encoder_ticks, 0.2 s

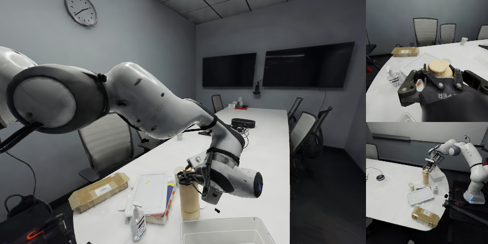R joints -41 55 -1 -81 58 90 36, 594 -218 250, 27 89 -37, 96 -28 2, 70. Camera 99 -537 662, 81 52 -28, 54 -84 -2
1582,2673,2040,1131,2706,3075,2459,70

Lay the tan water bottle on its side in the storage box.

1627,2537,2001,1091,2603,3058,2509,30
